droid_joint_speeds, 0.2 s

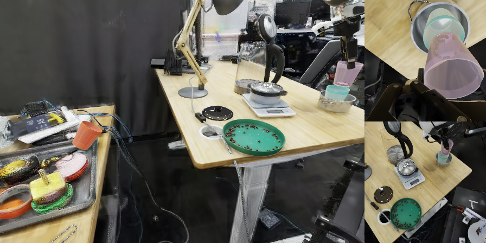R joints -17 14 -29 -118 -14 122 121, 334 -429 174, -32 -12 -94, 35 -94 0, 75. Camera 206 525 350, 65 -59 -49, -67 -74 -1

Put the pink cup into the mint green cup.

[-0.02, 0.14, 0.02, -0.03, 0.05, 0.16, 0.02, 0.33]
